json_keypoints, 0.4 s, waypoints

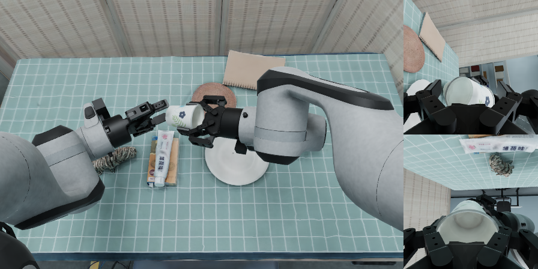R 546 69 209, 22 92 -32, -97 22 -1, 64. L 559 127 217, 54 -83 -9, -9 -17 98, 85. Camera 223 -6 860, 39 5 -92, 7 -100 -2
{"right": {"points": [519.8, -41.2, 247.9, 586.4, 60.1, 209.8, 504.7, 78.8, 209.0]}, "left": {"points": [493.8, 226.7, 227.8, 554.5, 118.0, 268.2, 563.8, 135.3, 165.4]}}

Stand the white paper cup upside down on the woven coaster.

{"right": {"points": [552.6, -92.1, 221.1, 623.6, 13.2, 215.6, 542.3, 34.5, 216.0]}, "left": {"points": [498.0, 184.7, 217.5, 574.7, 92.2, 269.5, 574.8, 92.6, 165.0]}}
